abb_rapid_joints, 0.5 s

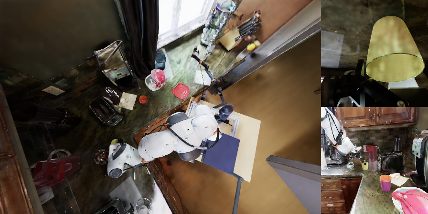R joints 43 31 -2 -99 -45 139 93, 596 424 73, 50 -18 -85, 33 94 0, 88. Camera 286 182 988, 8 -21 -97, -92 -38 0
MoveAbsJ [43.4,31.4,-2.1,-98.8,-45.0,138.8,93.0], vmax, fine, tool0;
g_MoveTo 88.3;

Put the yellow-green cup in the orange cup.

MoveAbsJ [43.5,31.0,-2.1,-99.1,-45.0,138.6,93.0], vmax, fine, tool0;
g_MoveTo 45.4;
